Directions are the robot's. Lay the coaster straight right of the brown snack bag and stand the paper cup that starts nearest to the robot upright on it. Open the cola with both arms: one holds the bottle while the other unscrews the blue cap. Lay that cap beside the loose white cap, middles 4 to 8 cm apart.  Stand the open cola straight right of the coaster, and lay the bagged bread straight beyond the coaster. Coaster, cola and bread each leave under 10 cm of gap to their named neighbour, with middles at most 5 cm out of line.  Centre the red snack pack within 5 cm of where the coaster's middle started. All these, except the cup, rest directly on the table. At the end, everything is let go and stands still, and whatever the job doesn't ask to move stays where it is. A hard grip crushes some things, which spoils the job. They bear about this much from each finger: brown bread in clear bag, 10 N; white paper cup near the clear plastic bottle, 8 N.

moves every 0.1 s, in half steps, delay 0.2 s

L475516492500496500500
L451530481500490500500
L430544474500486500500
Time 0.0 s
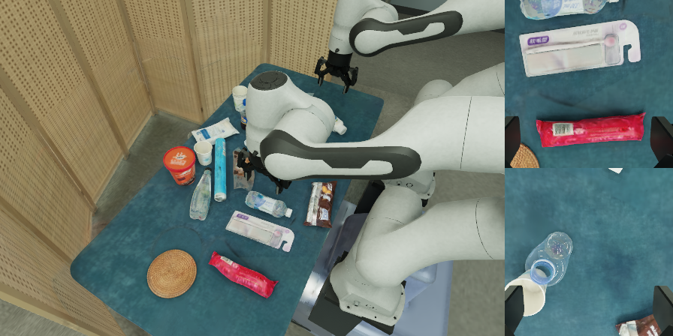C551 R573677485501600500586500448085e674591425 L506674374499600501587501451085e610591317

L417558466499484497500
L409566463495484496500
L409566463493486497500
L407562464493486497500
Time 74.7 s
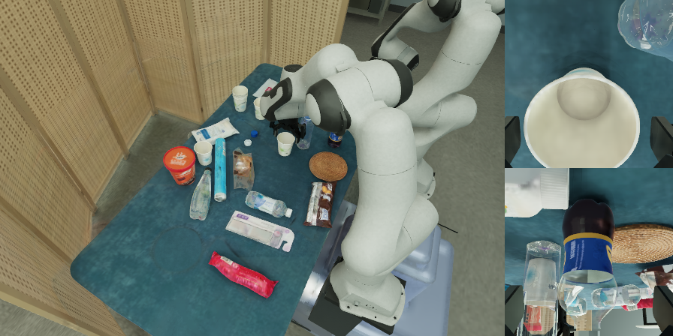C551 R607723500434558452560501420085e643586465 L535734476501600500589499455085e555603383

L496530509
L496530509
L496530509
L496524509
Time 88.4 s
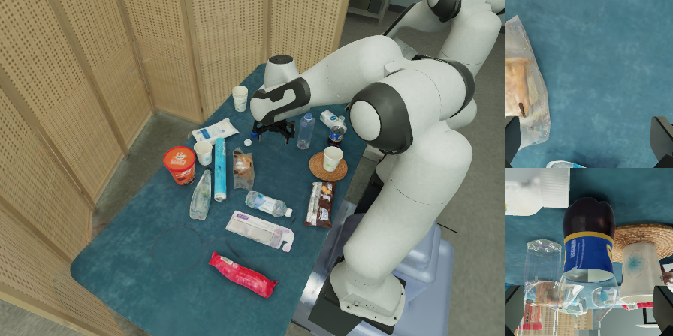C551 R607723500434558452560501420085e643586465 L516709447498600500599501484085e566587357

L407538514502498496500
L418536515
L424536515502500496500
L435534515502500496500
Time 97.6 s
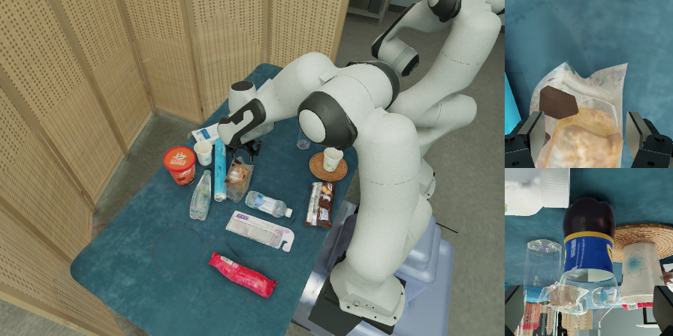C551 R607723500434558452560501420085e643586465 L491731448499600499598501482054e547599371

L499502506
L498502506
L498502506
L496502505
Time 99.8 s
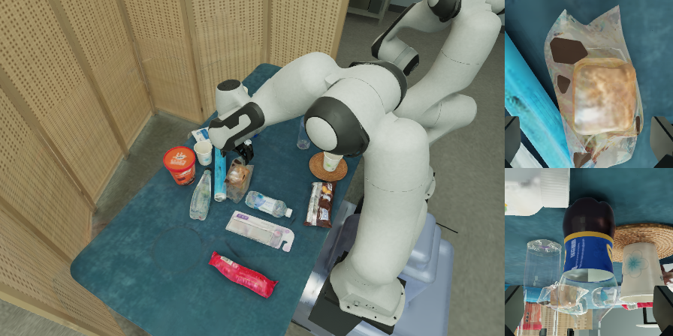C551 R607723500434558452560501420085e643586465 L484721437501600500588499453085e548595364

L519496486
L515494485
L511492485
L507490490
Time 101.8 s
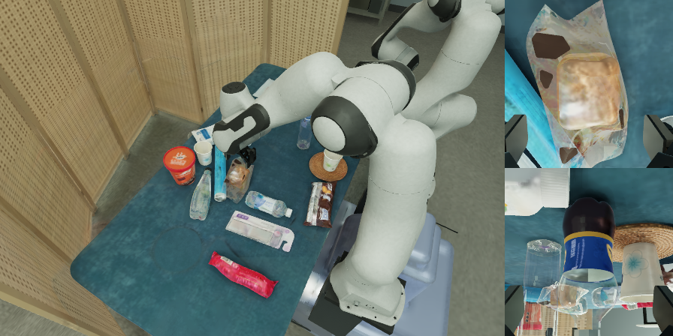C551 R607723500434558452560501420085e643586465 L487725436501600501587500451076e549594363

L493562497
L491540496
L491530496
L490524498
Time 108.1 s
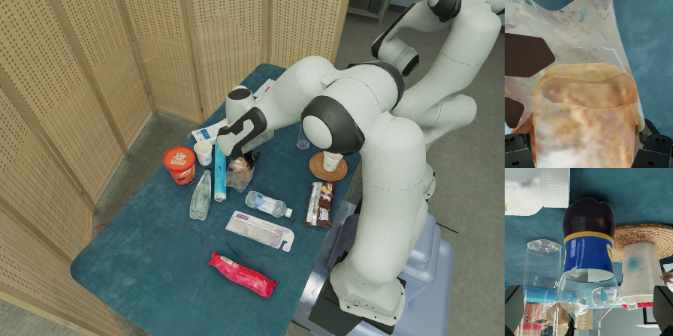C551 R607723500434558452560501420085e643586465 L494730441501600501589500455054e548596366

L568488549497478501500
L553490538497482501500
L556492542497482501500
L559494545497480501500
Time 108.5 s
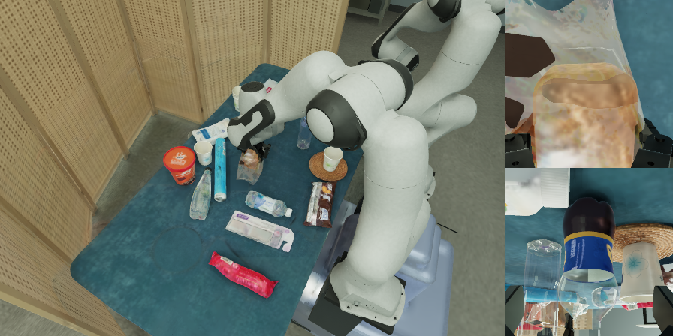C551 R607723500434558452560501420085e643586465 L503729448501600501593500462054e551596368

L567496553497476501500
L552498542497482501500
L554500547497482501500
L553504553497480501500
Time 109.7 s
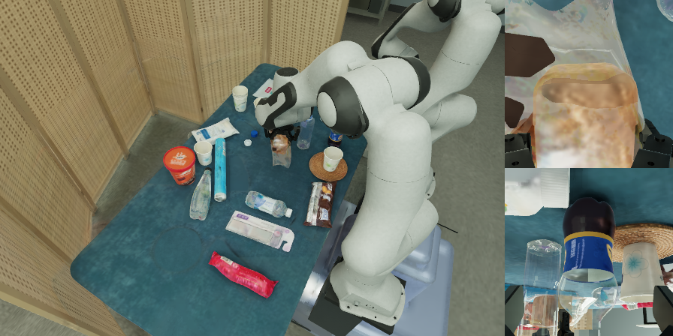C551 R607723500434558452560501420085e643586465 L531729467501600502599499486054e558597375

L495562526496492505500
L489562526498494506500
L488556528499496506500
L491548527499496506500
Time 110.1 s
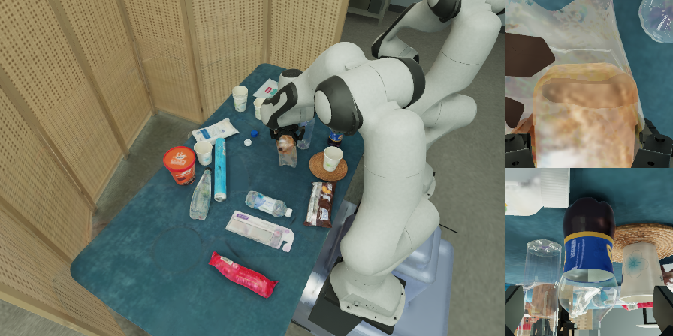C551 R607723500434558452560501420085e643586465 L534735468503600501599497489054e557600379

L491542527499496506500
L491534527499496506500
L489532526499498508500
L487534525499498508500
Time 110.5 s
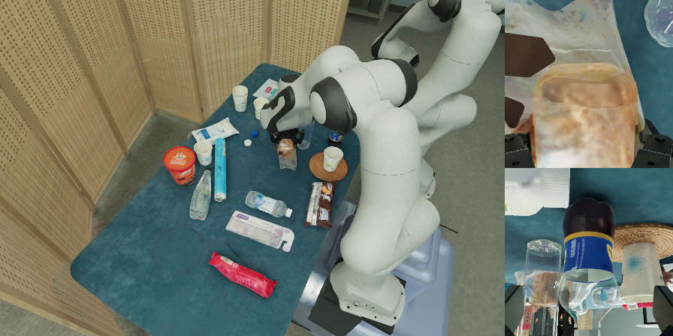C551 R607723500434558452560501420085e643586465 L535738469503600501599497490054e556602382

L486536522499498508500
L486534522499498506500
L486530522499498506500
L486524522499498506500
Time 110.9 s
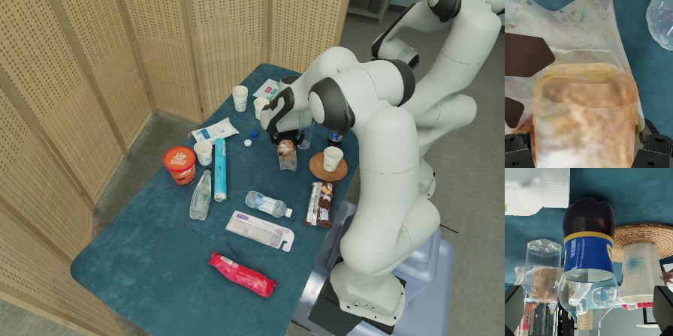C551 R607723500434558452560501420085e643586465 L535740469503600500599497490054e556603383

L486520522499498506500
L486518522499498506500
L487518520499498506500
L489518519499498506500
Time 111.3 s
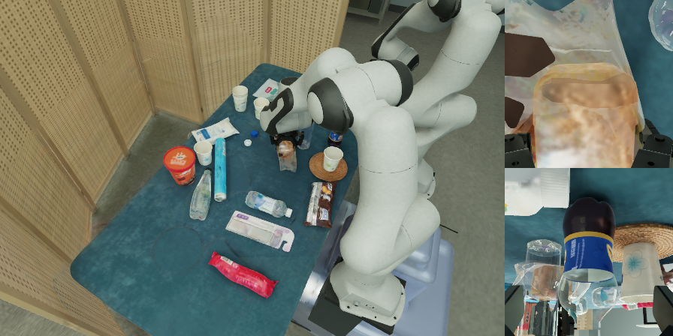C551 R607723500434558452560501420085e643586465 L535741469503600500599497490054e556604384

L494516513
L497510507
hold
L498496499
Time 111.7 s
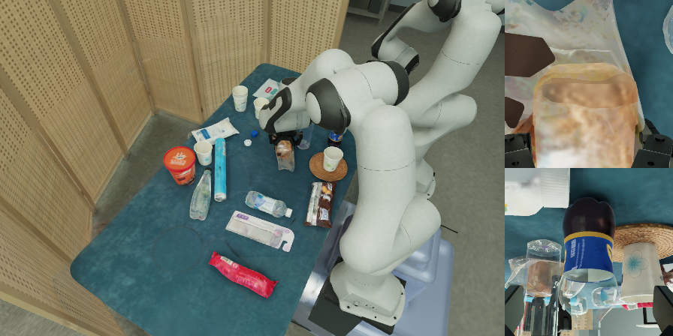C551 R607723500434558452560501420085e643586465 L534744472500600500600500491054e555606386

L500498496
L500498496
L502498496
L502498496
L502498496
L502498496
L502498496
L502498496
L502486496500500500524
L502474496500500500524
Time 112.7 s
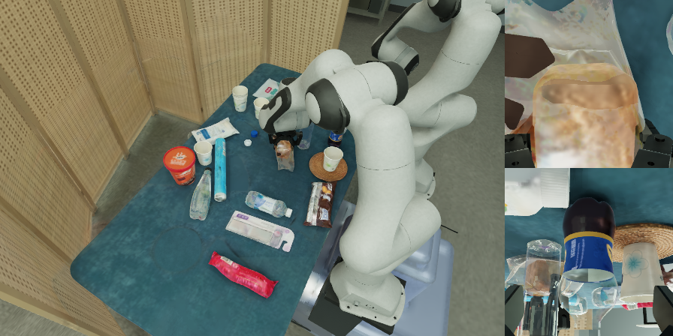C551 R607723500434558452560501420085e643586465 L533744472500600500600500491055e555606386

L502426496500498500523
L502380496500494500511
L496346474498488499500
L491330455499480497500
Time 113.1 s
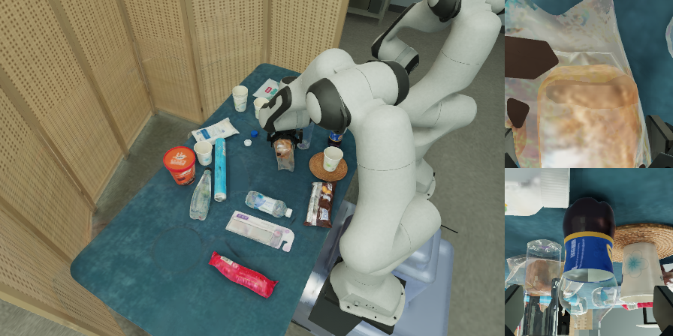C551 R607723500434558452560501420085e643586465 L532737473498600501600502492078e557602382

L484368426500476496500
L482414401501474494500
L482456385499474493500
L492484403499480493500
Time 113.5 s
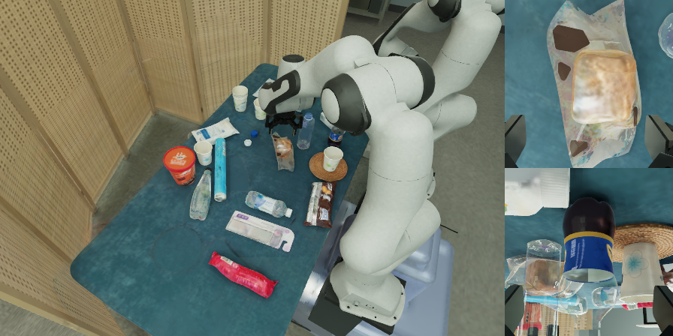C551 R607723500434558452560501420085e643586465 L528718469497600501600503501078e561595373

L490492406499480493500
L489492410501478494500
L484490406502476494500
L486488422504480495500
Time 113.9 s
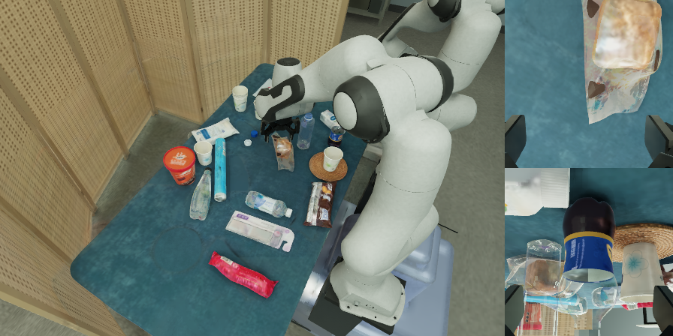C551 R607723500434558452560501420085e643586465 L525717455498600499599502511078e564590365

L485486418504480495500
L484484415503478497500
L482486405503476497500
L486486420505480498500
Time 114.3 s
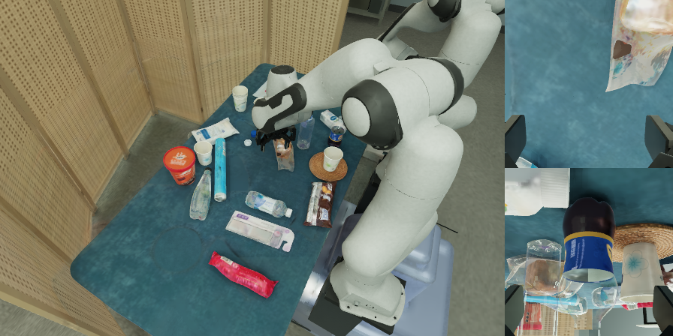C551 R607723500434558452560501420085e643586465 L520717444499600498598502520078e566588359

L485488418506480496500
L486488416506478496500
L481490407506476496500
L488490423505480498500
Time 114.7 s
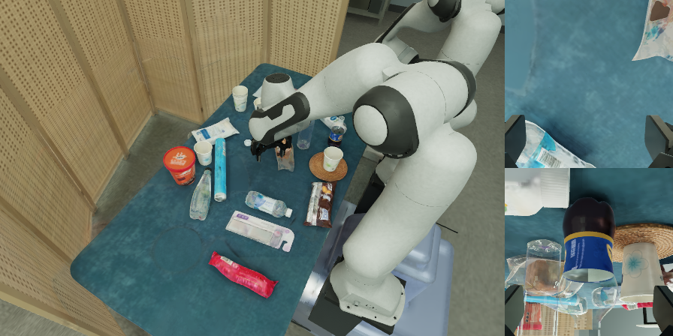C551 R607723500434558452560501420085e643586465 L516716433499600498595502530078e568586353

L486490420505480498500
L485492419505478498500
L482492411505476498500
L486492426505480498500
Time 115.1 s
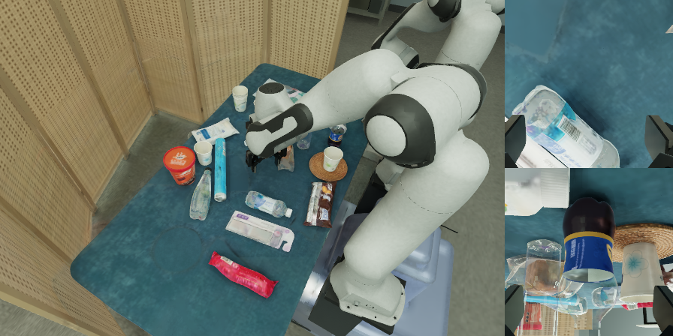C551 R607723500434558452560501420085e643586465 L511716420499600498591502541078e570585347

L486494422505480498500
L485494419505478498500
L480496411505476498500
L484494426505480498500
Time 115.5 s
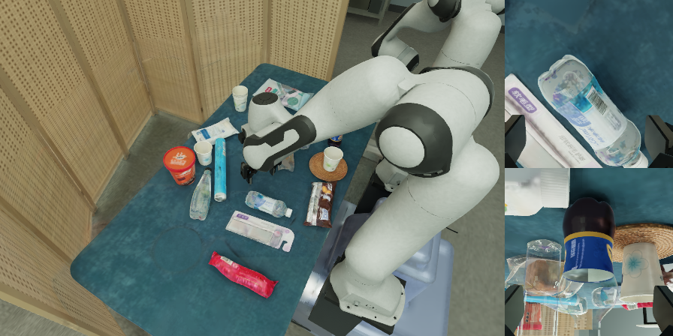C551 R607723500434558452560501420085e643586465 L507716410499600498588502548078e572584343

L483494423505480498500
L482496420504482500500
L479498413504480500500
L484498426504484500500
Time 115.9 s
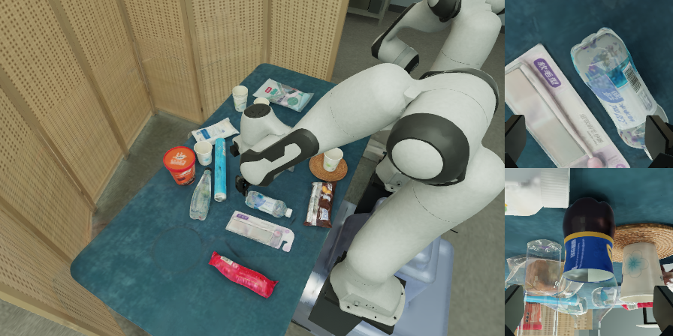C551 R607723500434558452560501420085e643586465 L503716399500600498582501558078e573583339

L481498422504484502500
L479496417504484502500
L474496408504482502500
L481496422502486501500
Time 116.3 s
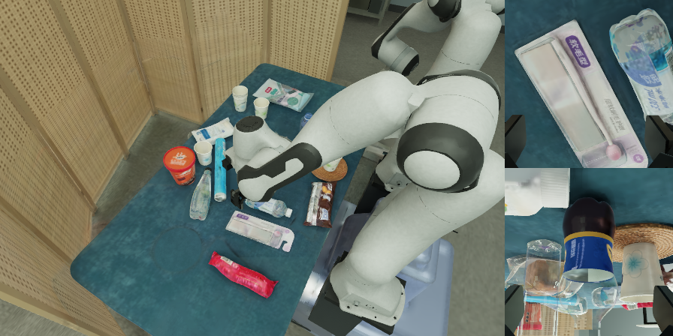C551 R607723500434558452560501420085e643586465 L499717388501600499575500566078e574583337

L479496421502486501500
L480498420502486501500
L475498411504484502500
L480498424504488502500
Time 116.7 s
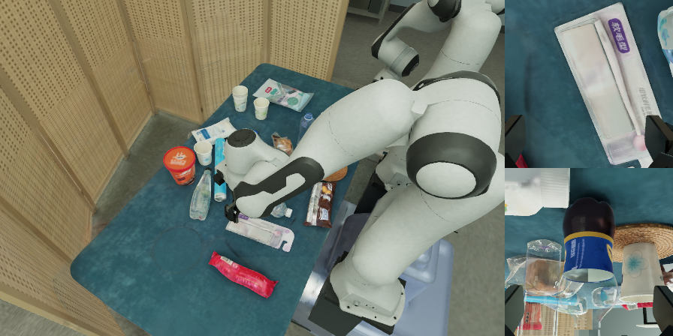C551 R607723500434558452560501420085e643586465 L494718377501600499568500574078e575583335

L479498421503488503500
L480498420501486503500
L477500416502484501500
L483500427502486501500
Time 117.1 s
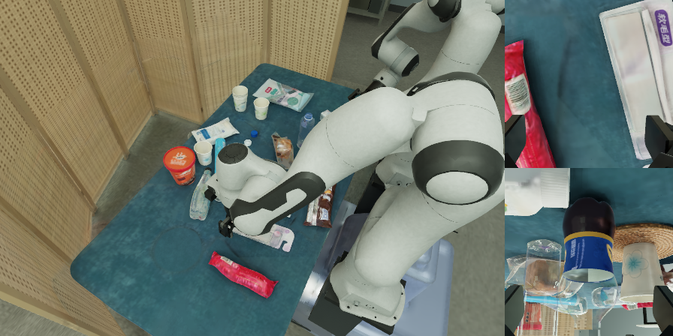C551 R607723500434558452560501420085e643586465 L490718365500600499560501580078e574583333

L483500434502488501500
L483500445502492501500
L484500452502492501500
L484502456
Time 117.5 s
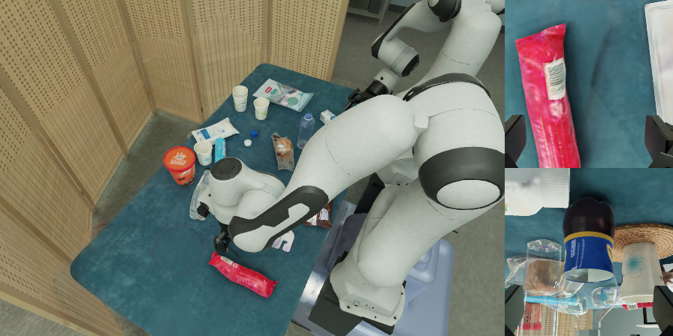C551 R607723500434558452560501420085e643586465 L487719355500600499553500585078e574583332

L486502461502496501500
L486502468
L487502470500498500500
L488504473
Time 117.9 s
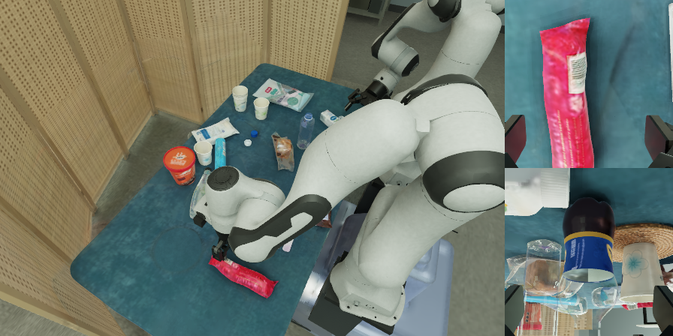C551 R607723500434558452560501420085e643586465 L485719350500600500549500587078e574583331

L485504474500500500500
L485504474500500500500
L486504477
L488504482
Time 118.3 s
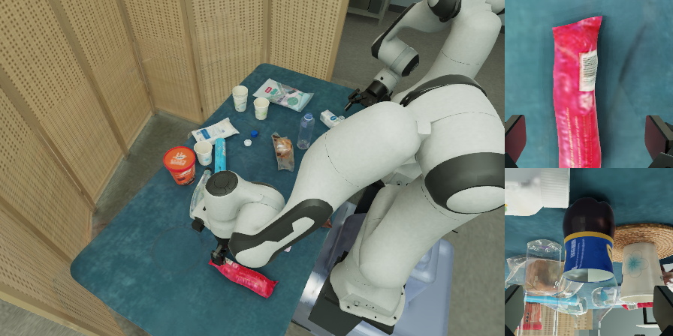C551 R607723500434558452560501420085e643586465 L484718347499600500546500589078e574583330

L488504486
L490506489
L491506490
L491506490
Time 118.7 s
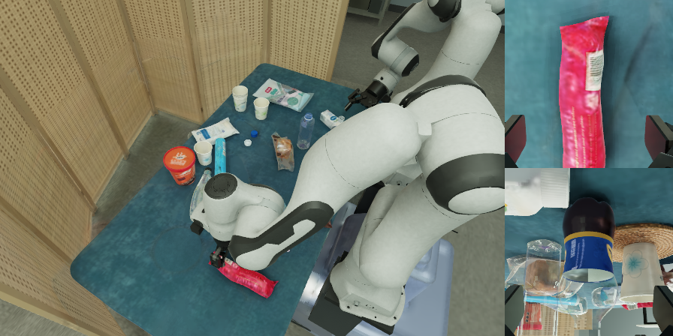C551 R607723500434558452560501420085e643586465 L484718346499600500547500588078e574583330

L494504493
L496502498
hold
L500498504
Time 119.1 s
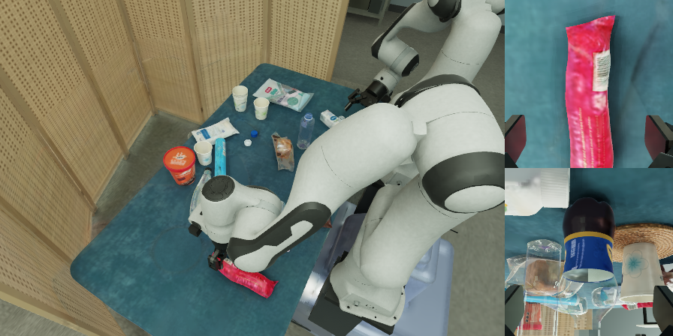C551 R607723500434558452560501420085e643586465 L483719345500600500548500588078e573583331

L502498505
L502498505
L502498505
L502498505
L502498505
L502498505
L502498505
L503498503
hold
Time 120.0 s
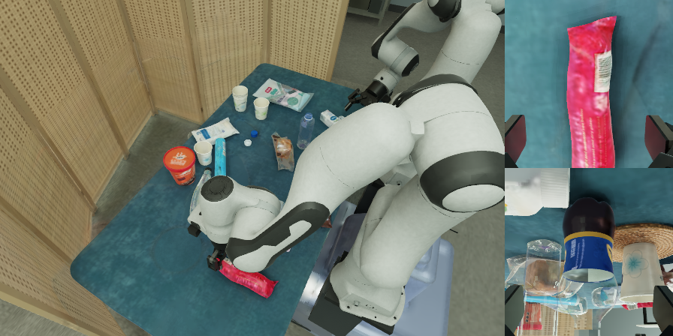C551 R607723500434558452560501420085e643586465 L483719345500600500548500588078e572584331

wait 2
L516524494
L532550487500498500500
L540564482
L547582477
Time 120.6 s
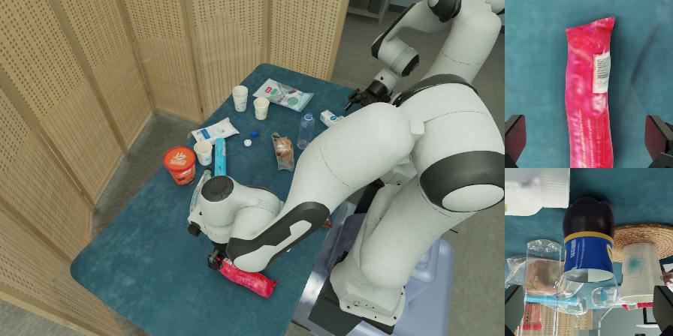C551 R607723500434558452560501420085e643586465 L483720345499600500548500588078e571584331

L545590471
L536580472
L526578476
L514572482
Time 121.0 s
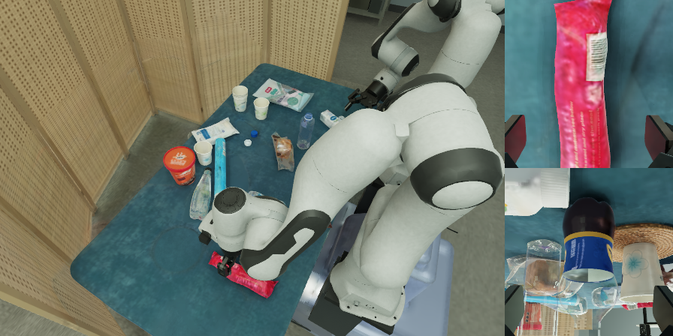C551 R607723500434558452560501420085e643586465 L490731343499600501547500588078e567584333

L507566488
L505552493
L503546497
L502540501
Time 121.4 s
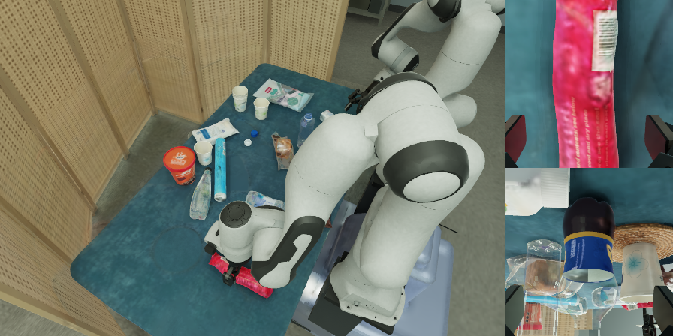C551 R607723500434558452560501420085e643586465 L492739341499600501546499589078e559586337

L499536502
L497534501
L496532498
L494532498
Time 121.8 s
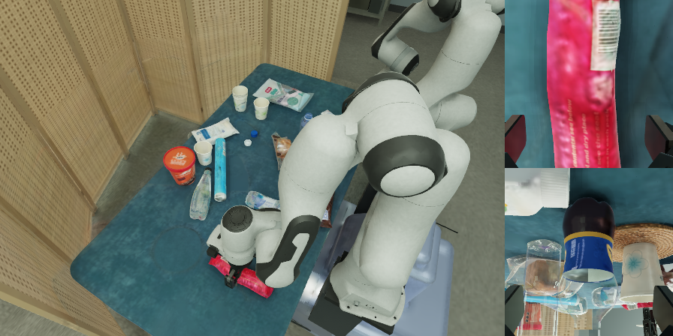C551 R607723500434558452560501420085e643586465 L493743341499600501546499589078e554587340

L493532495
L492528492
L492522492
L492516492
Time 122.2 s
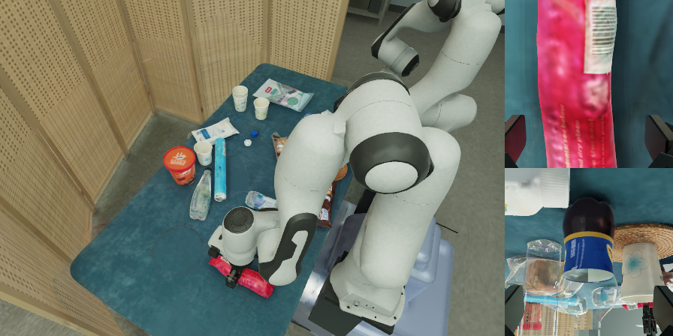C551 R607723500434558452560501420085e643586465 L493746342499600501547499589078e551589342

L492512494
L492510494
L492510494
L493510495
